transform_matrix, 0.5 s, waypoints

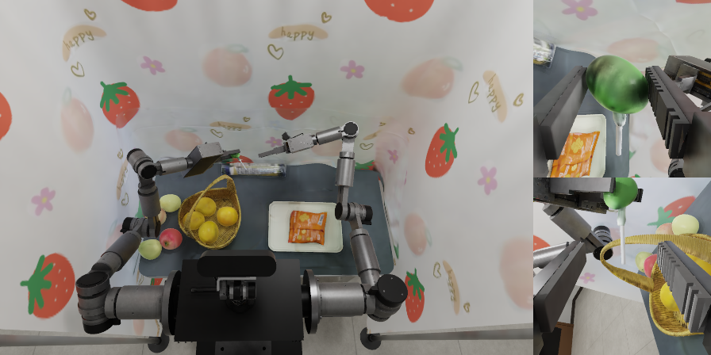R 481 -60 354, -17 95 -25, 50 -14 -85, 41. L 489 42 347, 47 -75 -47, -2 -53 85, 32. Camera -94 -43 1296, 46 -3 -89, -2 -100 2
right matrix: 0.848 0.502 -0.169 0.481 0.271 -0.137 0.953 -0.060 0.456 -0.854 -0.252 0.354; gripper: 0.041
left matrix: 0.885 -0.016 0.466 0.489 0.387 -0.534 -0.752 0.042 0.261 0.845 -0.466 0.347; gripper: 0.032

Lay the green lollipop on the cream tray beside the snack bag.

right matrix: 0.847 0.506 -0.166 0.471 0.268 -0.137 0.954 -0.040 0.459 -0.852 -0.252 0.346; gripper: 0.030
left matrix: 0.885 -0.005 0.466 0.489 0.393 -0.529 -0.752 0.042 0.250 0.848 -0.467 0.347; gripper: 0.026
